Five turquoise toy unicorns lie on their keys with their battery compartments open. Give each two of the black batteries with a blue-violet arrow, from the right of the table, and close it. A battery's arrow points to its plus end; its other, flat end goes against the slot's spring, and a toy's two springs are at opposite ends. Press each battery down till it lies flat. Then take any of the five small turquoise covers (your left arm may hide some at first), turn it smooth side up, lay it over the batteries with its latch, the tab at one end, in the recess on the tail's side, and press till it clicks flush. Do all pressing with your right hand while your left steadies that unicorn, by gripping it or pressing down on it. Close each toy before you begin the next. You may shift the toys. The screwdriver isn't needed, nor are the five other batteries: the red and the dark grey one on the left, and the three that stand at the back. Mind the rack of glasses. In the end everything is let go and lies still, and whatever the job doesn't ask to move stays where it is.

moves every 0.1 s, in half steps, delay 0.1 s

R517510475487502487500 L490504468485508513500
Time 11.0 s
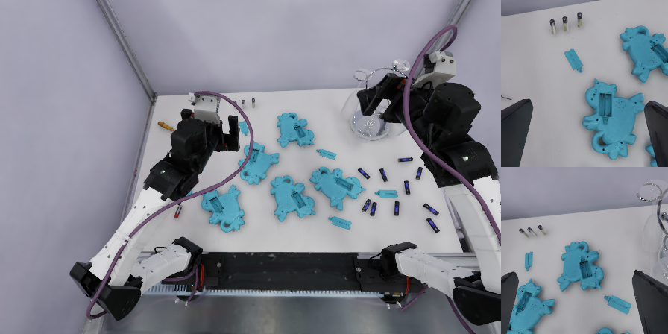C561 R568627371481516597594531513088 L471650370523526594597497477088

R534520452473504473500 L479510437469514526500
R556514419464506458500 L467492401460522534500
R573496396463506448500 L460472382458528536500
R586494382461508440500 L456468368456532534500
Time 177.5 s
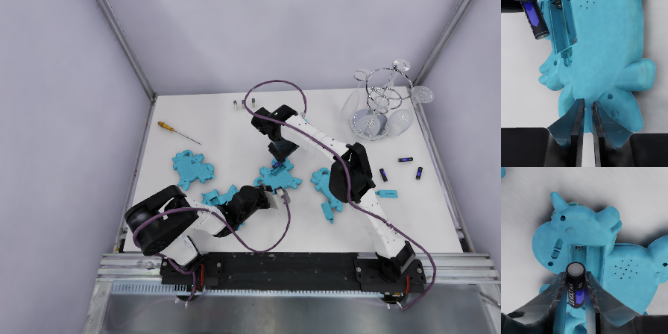C561 R515717379525594523562503422014 L499721356557543570534565432007

R506536496494500494490 L466572468475502527500
R504530496494500494490 L466572468475502527500
R502514498 L466570468475502527500
L466572468475502527500
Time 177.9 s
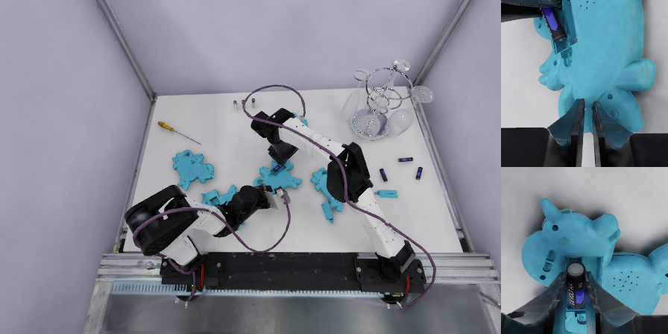C561 R516723378527594520562499422014 L499721356557543570534565432007

R498490504 L466572468475502527500
R498488502 L464572468475502527500
R498488502 L466572468475502527500
R500490502 L466572468475502527500
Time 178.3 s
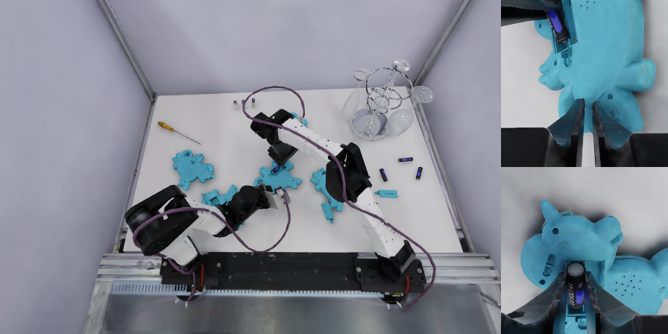C561 R515723378527594520562499422014 L499721356557543570534565432007

R502492500 L466572466475502527500
R502496500 L466572468475502527500
L466572468475502527500
L464572468475500527500
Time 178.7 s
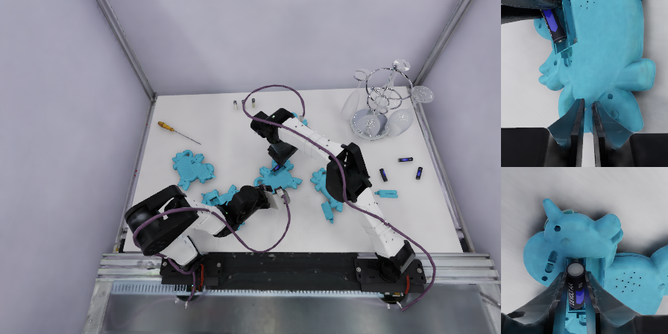C561 R515722378527594520562499422014 L499721356557543570534565432007

R490502492496500506490 L466572468475502527500
R479504485493498512490 L466572468475502527500
R471504479491498514490 L466572468475502527500
R465504474489496517490 L466572468475502527500
R469504477493496512490 L466572468475502527500
R471502481494496510490 L464572468475502527500
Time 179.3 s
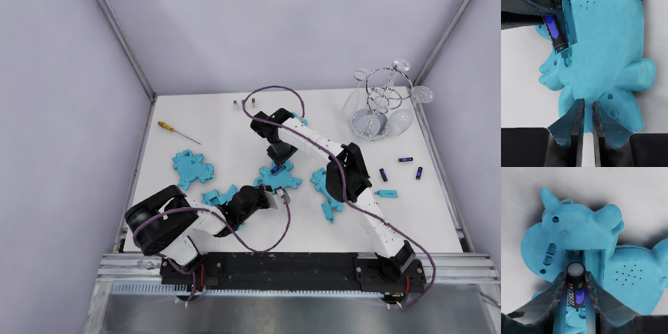C561 R514722377525595518562499422014 L499721356557543570534565432007

R479502487496498508514 L466572468475502527500
R488502493498498506508 L466570468475502527500
R492488500502500506507 L466570466475502527500
R500472510508500504500 L466572466475502527500
